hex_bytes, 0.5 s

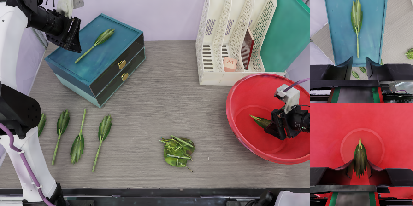R 398 634 272, -37 77 52, 83 3 55, 42. L -284 471 505, 34 81 48, 83 -1 -56, 40. Camera 707, -1 86 50, 100 2 0

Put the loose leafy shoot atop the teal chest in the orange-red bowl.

79480086F7F07F88049698028017F881580D803892
